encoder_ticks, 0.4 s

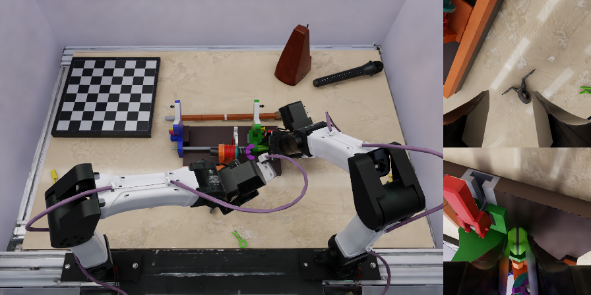R joints 20 93 50 -21 -4 109, 328 -135 39, 36 21 -91, -93 1 -37, 18. L joints -71 98 70 -40 -22 -5, 175 -12 89, 46 -21 -86, -80 -51 -31, 48. Camera -165 -13 957, 48 1 -88, 0 -100 -1
2279,3111,2612,1805,2002,3289,18,1240,3158,2846,1591,1802,1992,48

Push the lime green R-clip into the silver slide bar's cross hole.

2279,3111,2612,1805,2002,3289,4,1192,3262,3014,1375,1852,1670,49
